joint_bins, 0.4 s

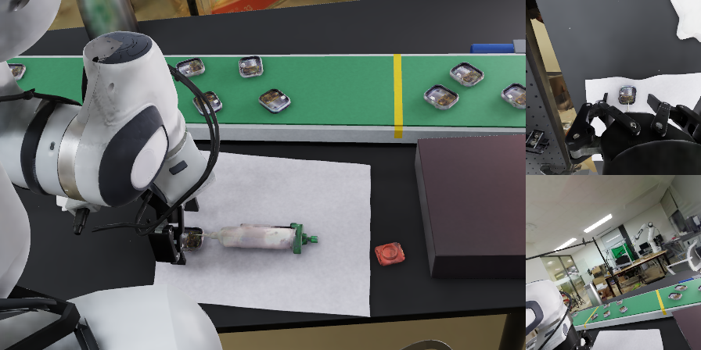R joints 21 15 -10 -158 26 173 77, 369 33 18, 0 0 -100, 100 -3 0, 87. Camera -123 -204 748, 63 14 -76, 9 -99 -11

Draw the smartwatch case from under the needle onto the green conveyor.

129 128 127 128 127 128 129 129
